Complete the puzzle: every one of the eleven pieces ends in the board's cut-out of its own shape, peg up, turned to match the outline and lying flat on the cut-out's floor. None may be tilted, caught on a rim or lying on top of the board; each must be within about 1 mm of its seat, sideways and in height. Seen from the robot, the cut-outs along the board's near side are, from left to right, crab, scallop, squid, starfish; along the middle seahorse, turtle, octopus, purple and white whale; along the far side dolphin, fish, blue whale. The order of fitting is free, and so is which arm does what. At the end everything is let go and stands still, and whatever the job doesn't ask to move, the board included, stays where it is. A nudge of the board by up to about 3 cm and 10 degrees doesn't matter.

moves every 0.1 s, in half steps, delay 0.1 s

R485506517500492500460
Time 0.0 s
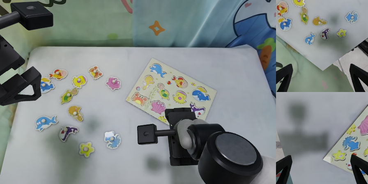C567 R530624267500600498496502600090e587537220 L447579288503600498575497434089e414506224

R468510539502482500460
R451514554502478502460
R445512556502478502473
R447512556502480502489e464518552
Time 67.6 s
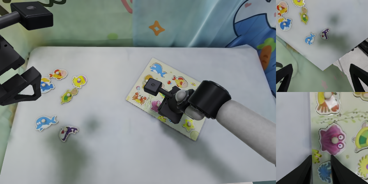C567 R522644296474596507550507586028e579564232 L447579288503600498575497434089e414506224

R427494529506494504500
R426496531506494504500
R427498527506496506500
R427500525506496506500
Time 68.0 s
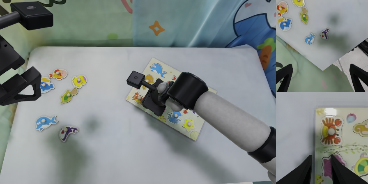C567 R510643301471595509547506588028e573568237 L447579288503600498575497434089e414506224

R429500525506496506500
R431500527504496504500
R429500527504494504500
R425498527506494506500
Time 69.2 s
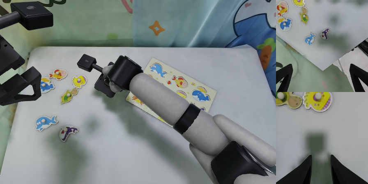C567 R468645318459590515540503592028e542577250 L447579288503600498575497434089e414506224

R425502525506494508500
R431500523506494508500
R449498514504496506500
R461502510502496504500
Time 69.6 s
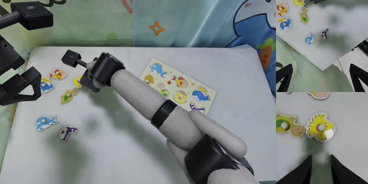C567 R458646321455588516537502593028e532577252 L447579288503600498575497434089e414506224

R465504512504496504500
R465506510504496504500
R466502506504496506500
R474502505
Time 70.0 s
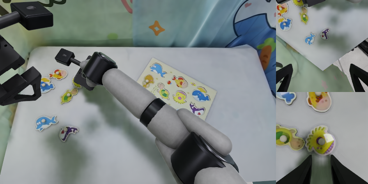C567 R452646324453587517535501594028e527576253 L447579288503600498575497434089e414506224

R482504503
R486506501502498502500
R484506501
R486506501502498504500
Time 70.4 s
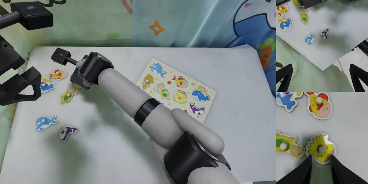C567 R451647325453586517535500594028e525576253 L447579288503600498575497434089e414506224

R486506501
R488506501502498504500
R490504502
R494502500
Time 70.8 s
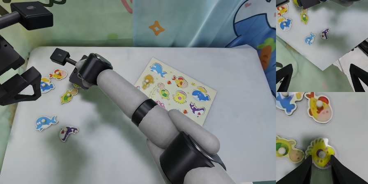C567 R449648325451585518534500594028e524577253 L447579288503600498575497434089e414506224

R496500500
R496500500
R496500500
R496500500
hold
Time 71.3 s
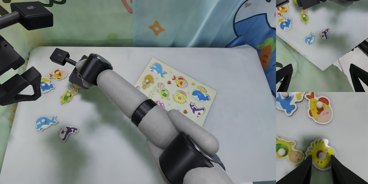C567 R449648325451585518534500594028e523577253 L447579288503600498575497434089e414506224

hold
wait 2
R500508500
R500514498
R500512498
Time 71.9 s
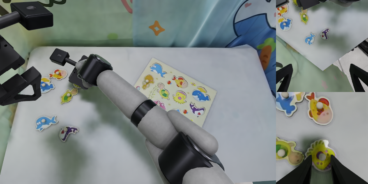C567 R449650325450585518534500594028e523577253 L447579288503600498575497434089e414506224

R500510498
R498508500
R498510500
R500508500
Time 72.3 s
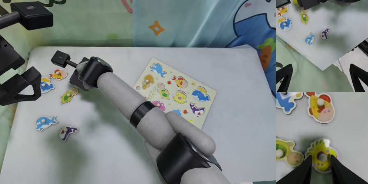C567 R448652325450585518534500594028e522578252 L447579288503600498575497434089e414506224

R500506500
R500506500
R500506500
R500504500
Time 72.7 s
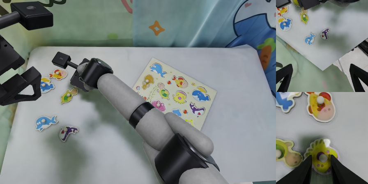C567 R449653325450585518534500594028e522578252 L447579288503600498575497434089e414506224

hold
hold
hold
hold
R500500500500498500472
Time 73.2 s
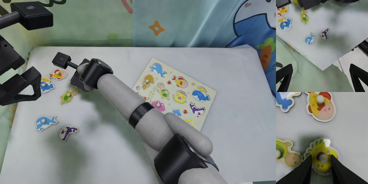C567 R448653325450585518534500594028e521578252 L447579288503600498575497434089e414506224

R500500500500498500472
R500500500500500500486
R500500500500500500491
R500500500500500500491
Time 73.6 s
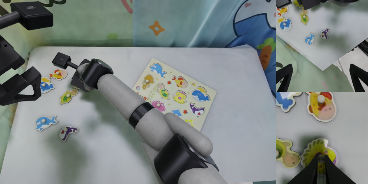C567 R448653325450585517533500594011e523578252 L447579288503600498575497434089e414506224

R500500500500500500491
R518480497498498498491
R534460494498494498491
R560460493500490496491
R580478494498490496491
R589490488496490494491
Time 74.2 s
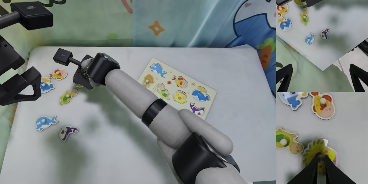C567 R456645324449585514527501596011e533576252 L447579288503600498575497434089e414506224

R587492488496490494491
R581490486498490496491
R577488490500490498491
R581494486498490498491
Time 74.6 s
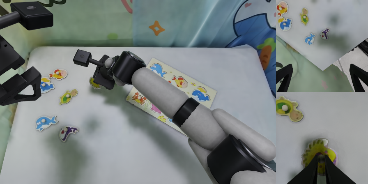C567 R471643321450586509521502598011e546573251 L447579288503600498575497434089e414506224

R581498484496490496491
R581498486496490496491
R549498490498492498491
R549498488498494498491
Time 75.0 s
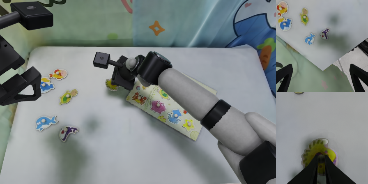C567 R487642319452587505516504599011e557569248 L447579288503600498575497434089e414506224

R557498483498490498491
R573496483498490498491
R558502493
R553502488498494498491
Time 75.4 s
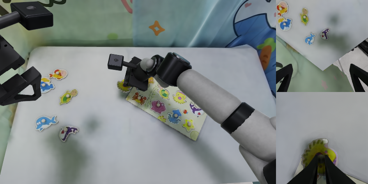C567 R498642318453588502512504599011e563566245 L447579288503600498575497434089e414506224

R553498484498488500491
R575500483498490496491
R560504491498496494491
R556506491498496496491
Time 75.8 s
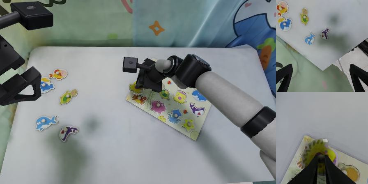C567 R509642316454589499507505600011e569563242 L447579288503600498575497434089e414506224

R555502487498490500491
R575504485496492498491
R566508491498496496491
R562506493498496496491
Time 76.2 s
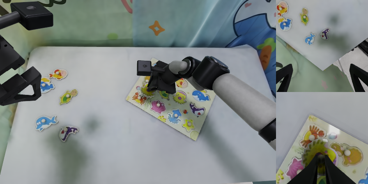C567 R519642314454589495501506600011e573561239 L447579288503600498575497434089e414506224

R565504487498492498491
R575504485498490498491
R560506491
R557508489496496496491
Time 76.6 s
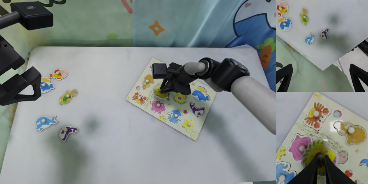C567 R532642311456589491495507600011e576559236 L447579288503600498575497434089e414506224

R561506487496492498491
R577508488496490498491
R556508491
R547510488498496498491
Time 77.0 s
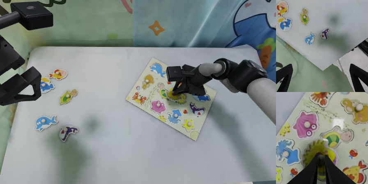C567 R543643310457590488491509599011e578559235 L447579288503600498575497434089e414506224

R541508488498492498491
R547508490498492498491
R530506493
R522510493498494498491
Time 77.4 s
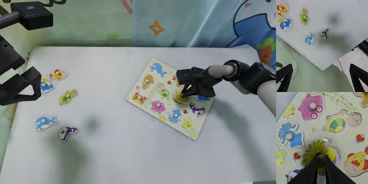C567 R549644309458590485486510598011e578559235 L447579288503600498575497434089e414506224

R520514491496492498491
R520514495498494498491
R502514498
R492514500
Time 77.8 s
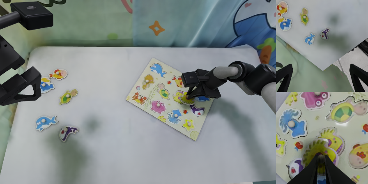C567 R552647308460590483483511598011e578561235 L447579288503600498575497434089e414506224

R492514500
R496514502
R498508502
R496506502
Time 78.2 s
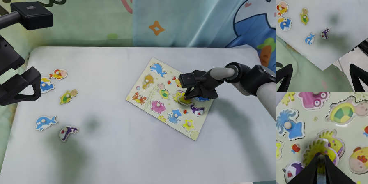C567 R551648309460590483483511598011e577562236 L447579288503600498575497434089e414506224

R494506502
R492508504
R494506502
R498504500
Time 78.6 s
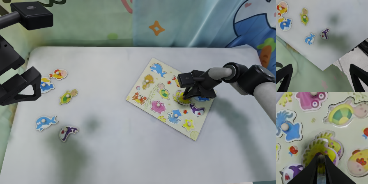C567 R550649309460590483482511598011e576563236 L447579288503600498575497434089e414506224

hold
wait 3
R498500502502504498491
R494500504506508498491
R492502504504506498491
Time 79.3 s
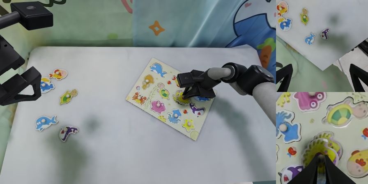C567 R549649310460591486485508598011e576563236 L447579288503600498575497434089e414506224

R498508498
R498508498
R498508500
R496508502
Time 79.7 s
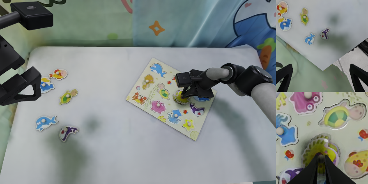C567 R549650310460591486485509599011e576563236 L447579288503600498575497434089e414506224

R492506502
R492502504
R492500504
R492500506
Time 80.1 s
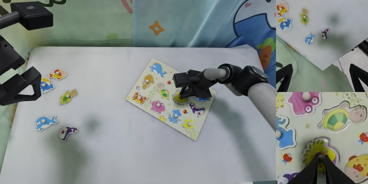C567 R547651311460591486485509599011e575564237 L447579288503600498575497434089e414506224

R494500504
R496500504
hold
hold
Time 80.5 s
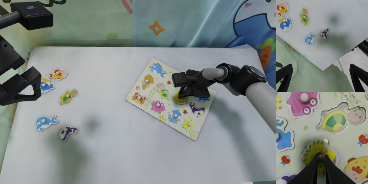C567 R547651311460591486485509599011e575564237 L447579288503600498575497434089e414506224

hold
R498500500500500500514
R498500500500500500512
R498500500500500500509
hold
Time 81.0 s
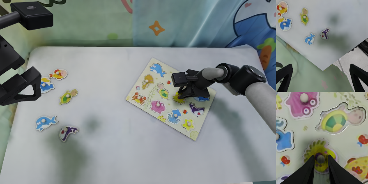C567 R546651311460591486486509599021e575564237 L447579288503600498575497434089e414506224

hold
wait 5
R482484499500504500508
R462468500500510500508
R438464501504510502505
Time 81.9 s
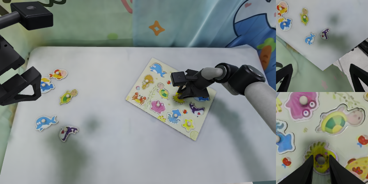C567 R541648311460591488490509599028e576562237 L447579288503600498575497434089e414506224

R432474503504510500500
R430486497502510500500
R450492496500506500500
R448494496500506500500
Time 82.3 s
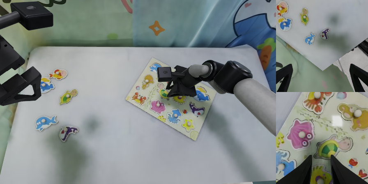C567 R531645311460591491496508600028e576560237 L447579288503600498575497434089e414506224

R436492499502510500500
R416490498502510502500
R440492497
R446494497502504502500
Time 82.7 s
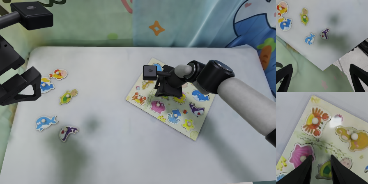C567 R518643311459591494502507600028e574561239 L447579288503600498575497434089e414506224

R440498497502508500500
R422498494502510500500
R436496495
R442498495500504502500
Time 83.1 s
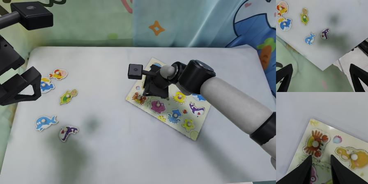C567 R507643311459591498509506599028e569563241 L447579288503600498575497434089e414506224

R440502497500508500500
R422502492500508500500
R436500491
R438500493500504502500
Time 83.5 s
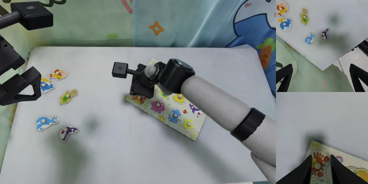C567 R496642311459591501513505599028e565566244 L447579288503600498575497434089e414506224

R438504499502512500500
R422502498502512502500
R412502494500508502500
R418500498500510502500
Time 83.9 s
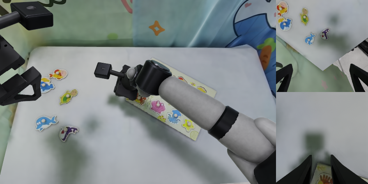C567 R484643310461592505521504598028e557570247 L447579288503600498575497434089e414506224

R420502500502510502500
R448502498500506502500
R446504495500506502500
R440504503502510500500
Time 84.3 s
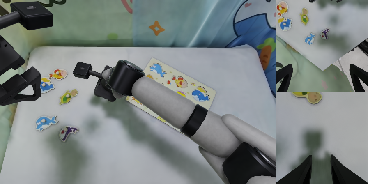C567 R471644311462592508528503596028e546575250 L447579288503600498575497434089e414506224

R422506500502512500500
R440500495
R446500497502506502500
R444508503502512500500
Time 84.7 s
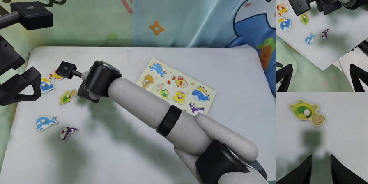C567 R461644311462592511532502595028e537578251 L447579288503600498575497434089e414506224

R430510497500512500500
R436502491
R454502498500506502500
R468506505502508500500
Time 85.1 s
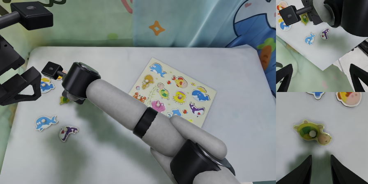C567 R449645310462592514538501593028e527581251 L447579288503600498575497434089e414506224

R470512499500508500500
R468506497
R474502499500504502500
R482504501502506500500
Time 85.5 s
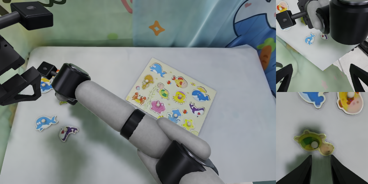C567 R444646310463592516542501591028e521582250 L447579288503600498575497434089e414506224

R486508499500506500500
R488510497
R490508500500504500500
R490506502502506500500
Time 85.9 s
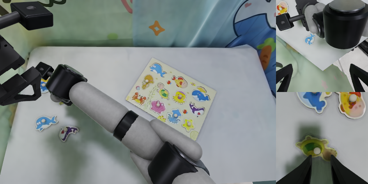C567 R442648310464592517544500590028e518582249 L447579288503600498575497434089e414506224

R488506501
R492506500
R496502500
hold
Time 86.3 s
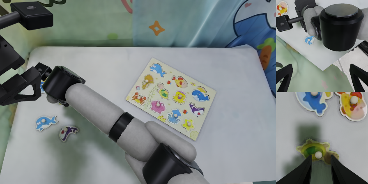C567 R441648310465592518545500589028e517583249 L447579288503600498575497434089e414506224

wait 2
R496508500
R494514498
R494514496
R496512498
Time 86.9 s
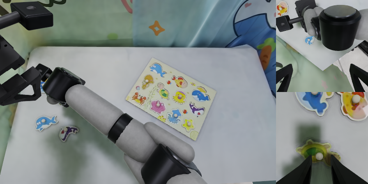C567 R441650309465592518546500589028e516583248 L447579288503600498575497434089e414506224

R496510500
R498512500502502502500
R498508500
R498508498
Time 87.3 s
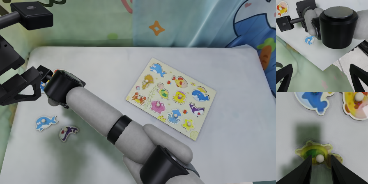C567 R441653309465592518546500589028e516584248 L447579288503600498575497434089e414506224

R498508500
R498506502
R498504500498498502500
hold
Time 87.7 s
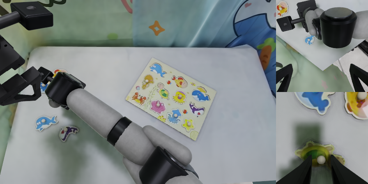C567 R440653309465592519546500589028e516585248 L447579288503600498575497434089e414506224

hold
hold
hold
R500502502500500500472
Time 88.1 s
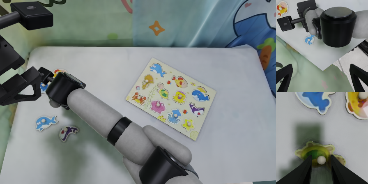C567 R440654309464592518546500589021e515585248 L447579288503600498575497434089e414506224

R500502500500500500472
R500500498500500500486
R502500500500500500491
R500500500500500500491
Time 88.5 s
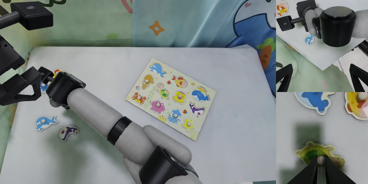C567 R440653309464591518546500589011e517584248 L447579288503600498575497434089e414506224

R498500498500500500491
R512480499500494498491
R528462501500486498491
R554460509502478496491
R573472513502474494491
R570488511502480494491
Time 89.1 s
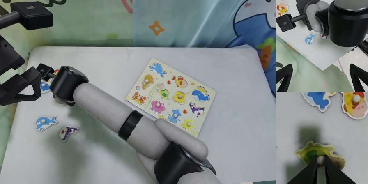C567 R447646309462592513533500594011e525580250 L447579288503600498575497434089e414506224

R569488513502480494491
R568488507502476496491
R570486509502476496491
R579492514502480494491
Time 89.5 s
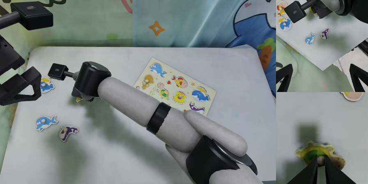C567 R460644312463592508519499598011e537574252 L447579288503600498575497434089e414506224

R580494510502478494491
R576494512504478496491
R578494512504480496491
R580498510502478494491
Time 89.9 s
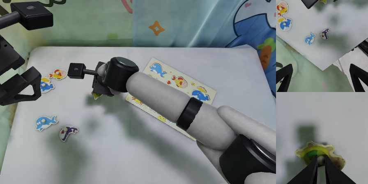C567 R474642314463593504504497600011e548567251 L447579288503600498575497434089e414506224

R576498508500478494491
R576500510500480494491
R580502510500482494491
R586506510500482494491
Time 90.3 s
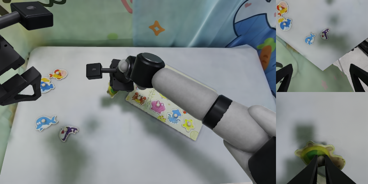C567 R489642315466594498486497599011e557562249 L447579288503600498575497434089e414506224

R586506510502480494491
R584502512502480496491
R578500512500480496491
R577500514500480496491
